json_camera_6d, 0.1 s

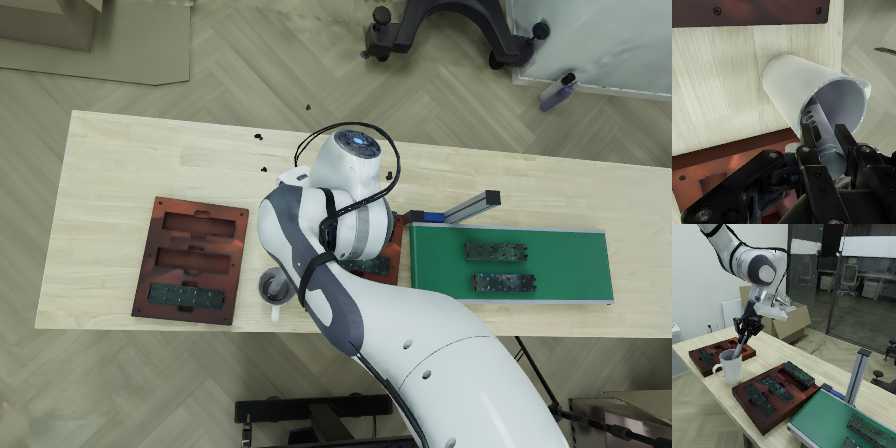R -90 74 820, -35 54 77, -3 81 -59, 22. Camera 1004, 18 -20 -96
{"arm": {"position": [-0.090, 0.074, 0.820], "rotation": [0.938, 0.228, 0.261, -0.033, 0.808, -0.588], "gripper": 0.022}}

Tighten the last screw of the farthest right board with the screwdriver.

{"arm": {"position": [-0.077, 0.067, 0.747], "rotation": [0.950, 0.204, 0.238, -0.054, 0.855, -0.516], "gripper": 0.000}}
